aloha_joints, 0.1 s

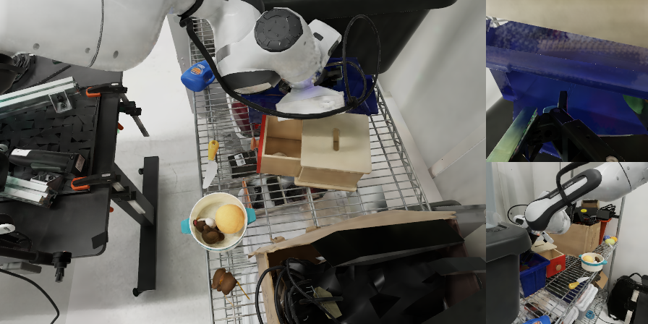R joints -20 73 35 -64 -16 154 -87, 853 77 94, 40 35 -85, -92 15 -37, 68. Camera 640 -427 713, 2 45 -89, 100 -7 -1
[-0.354, 1.276, 0.606, -1.122, -0.282, 2.685, -1.519, 0.77]

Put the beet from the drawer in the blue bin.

[-0.378, 1.218, 0.614, -1.185, -0.280, 2.685, -1.506, 0.77]
